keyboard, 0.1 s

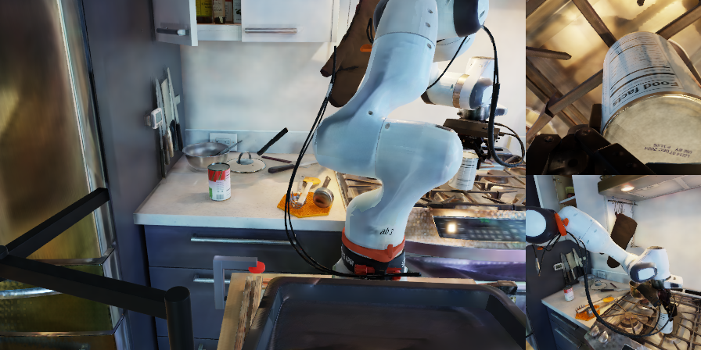R 663 442 1204, 10 99 12, -76 0 65, 75. Camera 574, 0 37 93, 100 0 0

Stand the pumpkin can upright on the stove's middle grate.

> r1 x40
